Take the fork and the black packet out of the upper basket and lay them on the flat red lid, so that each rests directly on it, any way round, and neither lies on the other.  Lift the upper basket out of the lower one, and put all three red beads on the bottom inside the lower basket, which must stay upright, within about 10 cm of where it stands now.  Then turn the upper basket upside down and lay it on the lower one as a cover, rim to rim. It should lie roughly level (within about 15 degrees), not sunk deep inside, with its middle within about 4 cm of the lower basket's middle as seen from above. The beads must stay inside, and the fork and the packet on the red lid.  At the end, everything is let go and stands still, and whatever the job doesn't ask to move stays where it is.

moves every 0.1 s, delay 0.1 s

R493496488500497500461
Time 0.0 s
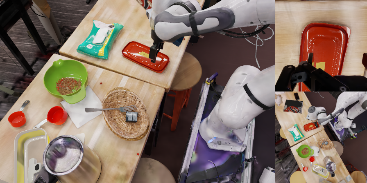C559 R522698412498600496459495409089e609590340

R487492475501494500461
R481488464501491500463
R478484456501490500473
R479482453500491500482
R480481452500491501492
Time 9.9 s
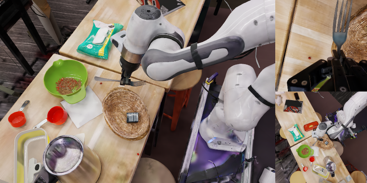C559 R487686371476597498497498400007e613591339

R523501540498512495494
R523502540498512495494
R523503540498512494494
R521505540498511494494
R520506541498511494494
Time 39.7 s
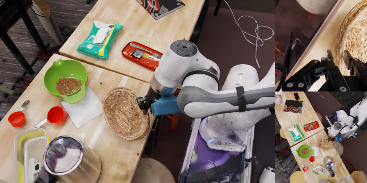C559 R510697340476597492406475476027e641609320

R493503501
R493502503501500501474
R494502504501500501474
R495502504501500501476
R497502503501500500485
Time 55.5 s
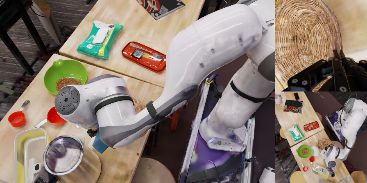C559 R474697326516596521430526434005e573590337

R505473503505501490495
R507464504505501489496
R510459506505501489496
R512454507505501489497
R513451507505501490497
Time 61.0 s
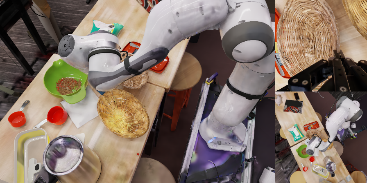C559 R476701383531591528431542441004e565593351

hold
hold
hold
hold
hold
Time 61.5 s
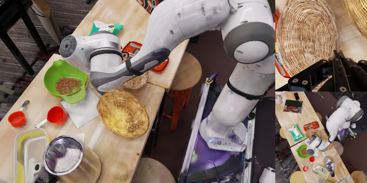C559 R476701383530591529430541442004e566593350

hold
hold
hold
R500501499500500499523
R500500499500500499523
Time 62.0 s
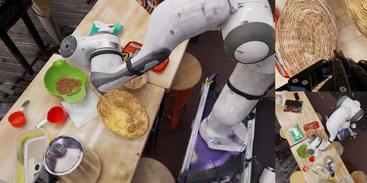C559 R476701383530591529430542442005e566592350

R500500499500500499521
R498498499500500500512
R497498500
R497498500
R497498500
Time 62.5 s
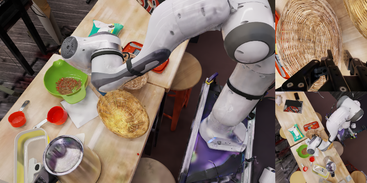C559 R476702383530591529430542442027e566592350

R497498500
R497498500
R498498500
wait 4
R498490498499499499500
R496479496499498500500
R493478497496492500500
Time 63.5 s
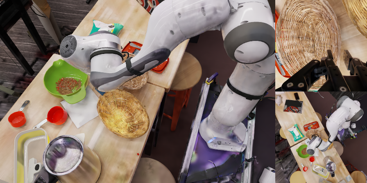C559 R475700383529591529429541442027e566592350

R493481497493487501500
R494487498490482501500
R494491499489479503500
R493495501488477504500
R493497503487476505500
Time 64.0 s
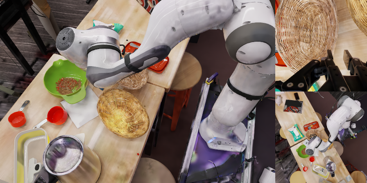C559 R469696382522594526442534426027e567592350

R495499504487476505500
R496499504488475505500
R496499504488475505500
R496499503488476506500
R495499503489476506500
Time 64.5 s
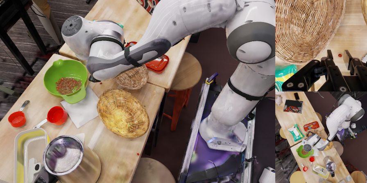C559 R465697383512598516464519409027e568592350

R495500503489476506500
R494502503489477506500
R493504503489477506500
R493507504491482505500
R493509503494487504500
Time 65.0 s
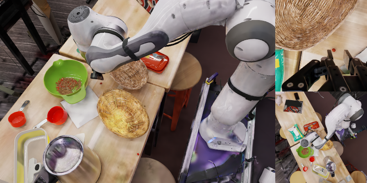C559 R461697384504600506489506401027e568592351

R493510502495491503500
R493510501496492503500
R493509502496493503500
R492508503496494503500
R493506503496495503500
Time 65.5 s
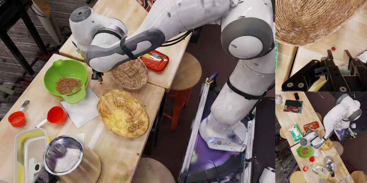C559 R460701385503600503497503400027e567593353

R494503503496496503500
R495501503497497503500
R496499502498498503500
R497498502498498503500
R498498502498498503500
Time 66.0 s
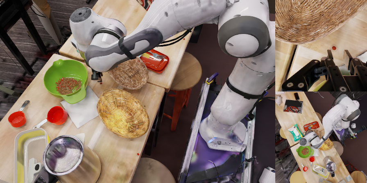C559 R459703385502600502499502400027e565593355

R498498502498498503500
R499498502
hold
hold
R502499499
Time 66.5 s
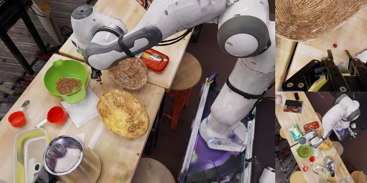C559 R457702386500600500501500400027e566593355

R502499499
R503500499
R503500499
R504513498
R504527497
R503532497
R501532498
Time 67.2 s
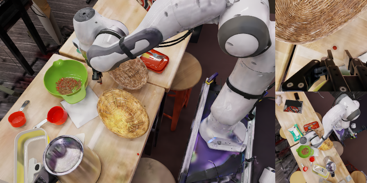C559 R459707385499600500501500400027e565593355

R498525500
R497519501
R496515502
R496513502
R496510502
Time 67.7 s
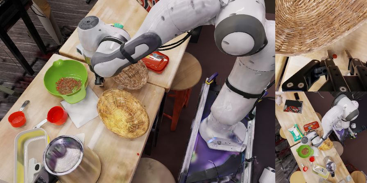C559 R460713384499600499501499400027e564594356

R496508502
R496507502502501499474
R496506502502501499474
R496505501501501499476
R496502500500501499486e495503504
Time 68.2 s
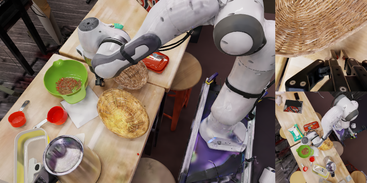C559 R459713385499600500502500400008e564594357

R496502500500502499493
R497502500500502499493
R496502500500502499493
R497502500
R497502500
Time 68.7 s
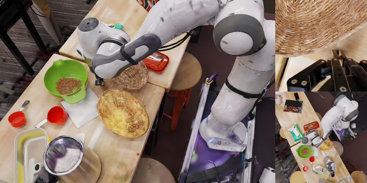C559 R459713385499600500502500400008e563594357

R497502500
R497502500
R497490500
R498478500
R500466500
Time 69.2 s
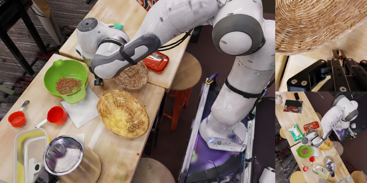C559 R458712385499600500501500400008e564594357

R502457499
R505451497
R506449495
R507461494
R508474494
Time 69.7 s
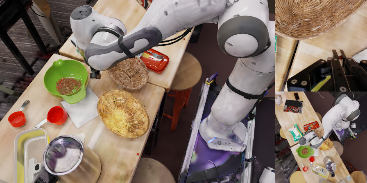C559 R457699386499600502499502400008e566593354

R508487494498498499493
R508493494498498499493
R507494494498497499493
R507494494498497499493
R506494495498498499493
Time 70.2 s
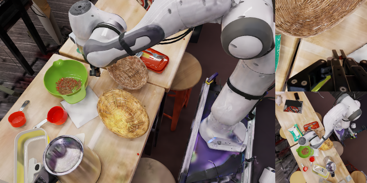C559 R457697386500600501499501400008e567592353

R504494497
R503496498
R502498500
hold
R501502501
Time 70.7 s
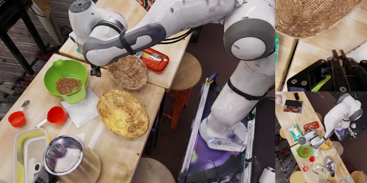C559 R458695384500600500501500400008e568592352

R500502501
R500502500
R500502500
R500502500
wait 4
R506497488
R513493476
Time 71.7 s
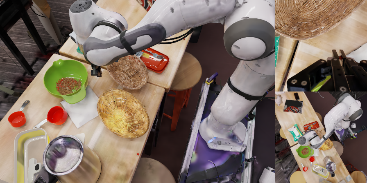C559 R459695384501600500501500400008e569592351

R520490465
R526487460
R531487458
R533488458
R533491458
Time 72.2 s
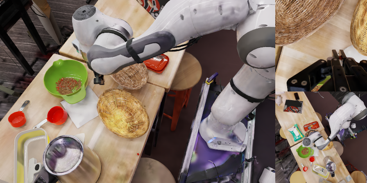C559 R465693370501600498502498400008e575590343

R533493459
R532498460
R531502461502502501493
R528509464502503501493
R525515466502503501493
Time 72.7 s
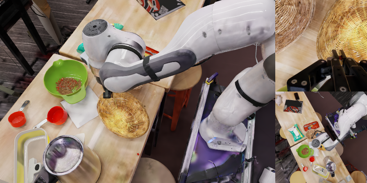C559 R475694355502600498504498400008e585589333

R520520472503503502493
R515522478502503503493
R510521483502503503493
R506514489502503503493
R502511492502503503493
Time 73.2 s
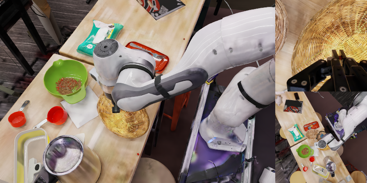C559 R482703346502600499504499400008e589589329

R500509493501503503493
R499509493501503503493
R498509493501503503493
R498509493501503502493
R497508493501503502493
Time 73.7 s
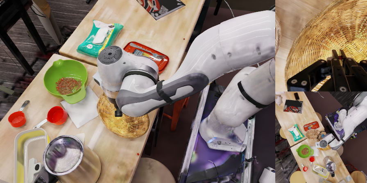C559 R483707346502600500503500400008e589589329

R496509493501503502493
R495509493500502502493
R495506494
R494504494
R494501495
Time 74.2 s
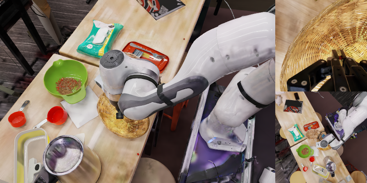C559 R484709345502600500503500400008e589589329

R494500495500502502493
R494500495500502502493
R494500495500502502493
R495500495
R497500497
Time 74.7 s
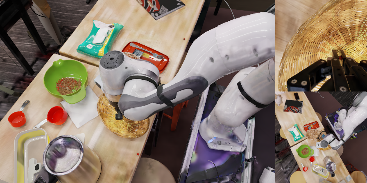C559 R483709344500600500502500400008e588589329

R498500499
hold
hold
hold
hold
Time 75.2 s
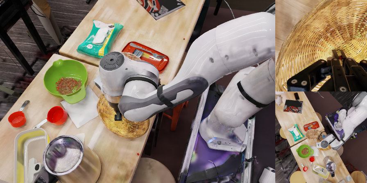C559 R483709344500600499501499400008e588589330

hold
hold
hold
R500500501501500500519
R500500501501500500519
R500500501501500500518
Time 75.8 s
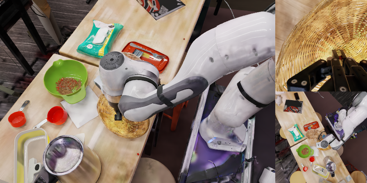C559 R483709344500600499501499400017e588589330

R500500501501500500509
hold
hold
hold
hold
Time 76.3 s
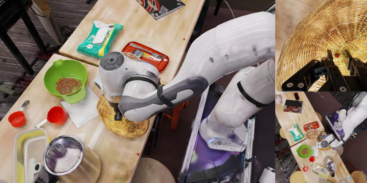C559 R482709344500600500501500400027e589589329

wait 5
R503488493500507500500
R506476486500513500500
R509465480500519500500
R514458476500521500500
R517457473499522500500
R520459472499523500500
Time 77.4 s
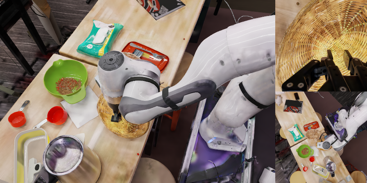C559 R483701338499600501480501402027e595590325

R521465470499523499500
R522469468499524499500
R522475465499524499500
R523480463499523499500
R524486461499523500500
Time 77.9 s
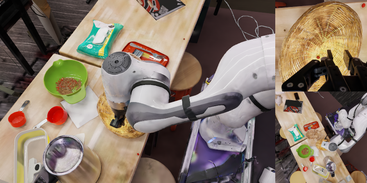C559 R489691327499600501452501412027e605593318

R525490459499523500500
R526496459499523500500
R526500460499522499500
R521502473499516499500
R519506478499514499500
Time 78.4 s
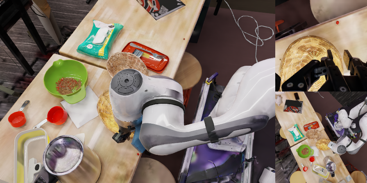C559 R495689312499600502431501428027e613597312

R517509481498513499500
R517510481498512499500
R515512484498509499500
R512512488499507500500
R509512491499505500500
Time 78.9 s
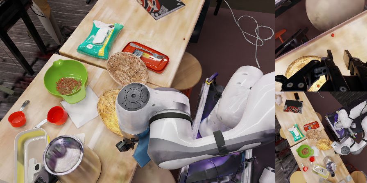C559 R499693306500600502422501438027e616599310

R507511493498504500500
R505510493498503501500
R504510494498503501500
R504510493498503501500
R503509493498503501500
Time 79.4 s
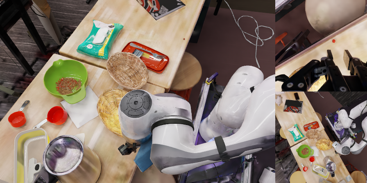C559 R501696305501600502420502441027e617600309

R503507495
R502504496
R502502496
R501501496
R501501496
R501501496
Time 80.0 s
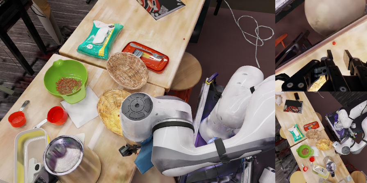C559 R501698304501600501419501442027e617600308

R502501498
hold
hold
hold
hold
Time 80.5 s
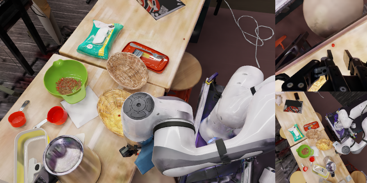C559 R501698303500600500418500443027e618601308

hold
hold
hold
hold
hold
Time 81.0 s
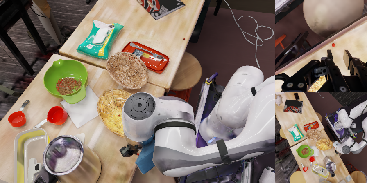C559 R501698303500600500418500442027e618601308

hold
R499514500
R498527500
R498536501
R498539501
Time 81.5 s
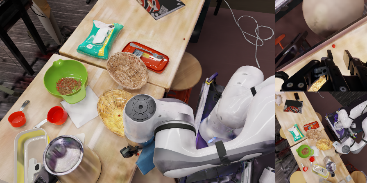C559 R501703303499600501418499442027e617601308

R497533500
R497526499
R497518497
R497513497
R497510497
